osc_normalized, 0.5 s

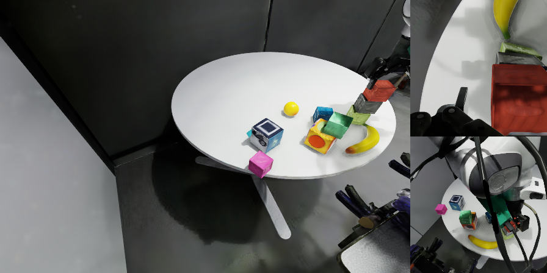R 469 -235 148, -1 -1 -100, 57 82 -1, 88. Camera 217 516 524, 66 -24 -71, -42 -90 -8

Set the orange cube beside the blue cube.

[0.003, 0.000, 0.002, 0.000, 0.000, 0.000, -0.99]
